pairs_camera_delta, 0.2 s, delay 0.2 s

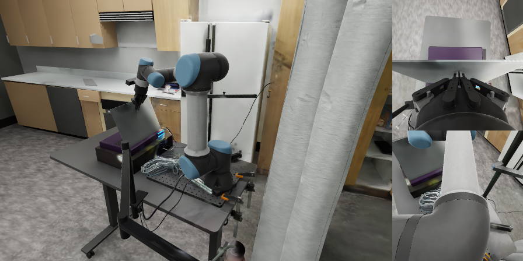R -355 -140 1360, -30 80 52, 43 -37 82, 1. Camera 746, 0 -91 -41

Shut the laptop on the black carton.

position x=-29 y=+14 z=+19 rotation rx=-0.1 ry=-0.2 rz=-0.1 grip=-1
